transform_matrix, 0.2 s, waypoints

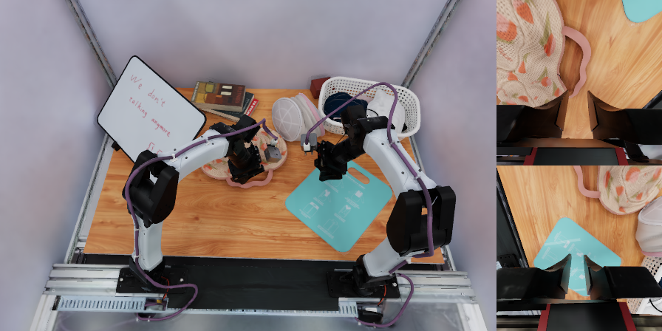R 293 -191 140, 4 56 -83, 100 -9 -2, 28. L 320 48 67, 9 -33 -94, -97 -25 -1, 36. Camera -172 12 955, 51 2 -86, 2 -100 -1
right matrix: 0.089 0.995 0.037 0.293 0.821 -0.094 0.563 -0.191 0.563 -0.020 -0.826 0.140; gripper: 0.028
left matrix: 0.237 -0.967 0.092 0.320 -0.910 -0.255 -0.327 0.048 0.340 -0.006 -0.940 0.067; gripper: 0.036

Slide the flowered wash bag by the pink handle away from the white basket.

right matrix: 0.077 0.997 0.023 0.290 0.823 -0.077 0.563 -0.189 0.563 -0.025 -0.826 0.146
left matrix: 0.211 -0.975 0.071 0.316 -0.911 -0.222 -0.347 0.043 0.354 0.009 -0.935 0.073
